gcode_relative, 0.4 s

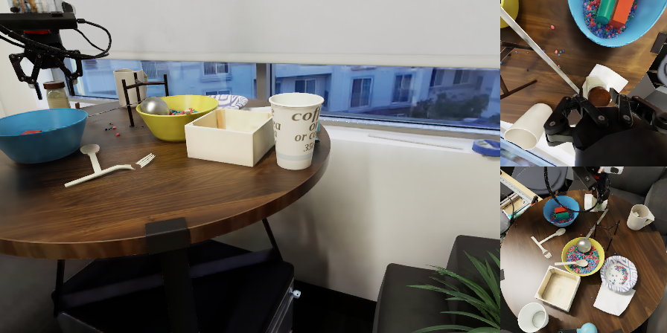R 398 402 77, 0 0 -100, -94 33 0, 65. Camera 153 -481 245, 64 64 -42, 70 -72 -2

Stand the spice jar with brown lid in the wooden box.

G91 G1 X-0.4 Y-0.3 Z0.1 A-0.1 B0.0 C-0.5 S64.0
